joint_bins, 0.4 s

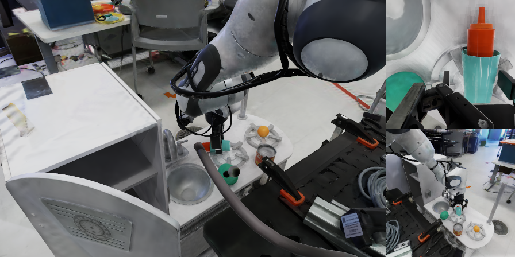R joints 27 85 -29 -71 40 138 119, 634 28 52, -11 -10 -99, 74 -67 -2, 66. Camera 124 463 685, 65 -41 -64, -54 -84 0

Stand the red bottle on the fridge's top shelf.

127 127 129 128 124 128 131 38
